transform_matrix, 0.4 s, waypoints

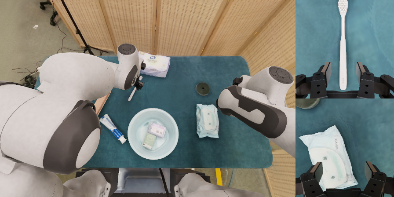R 373 -402 151, 0 0 -100, -31 -95 0, 65. L 523 74 63, -1 1 -100, -38 -93 0, 40. Camera 139 -24 858, 37 1 -93, 3 -100 0
right matrix: 0.951 -0.311 -0.004 0.373 -0.311 -0.951 0.004 -0.402 -0.005 -0.003 -1.000 0.151; gripper: 0.065
left matrix: 0.926 -0.378 -0.014 0.523 -0.378 -0.926 0.010 0.074 -0.017 -0.004 -1.000 0.063; gripper: 0.040

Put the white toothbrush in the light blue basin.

right matrix: 0.951 -0.310 -0.004 0.373 -0.310 -0.951 0.004 -0.402 -0.005 -0.003 -1.000 0.151
left matrix: 0.925 -0.378 0.016 0.530 -0.378 -0.926 0.000 0.073 0.014 -0.006 -1.000 0.023
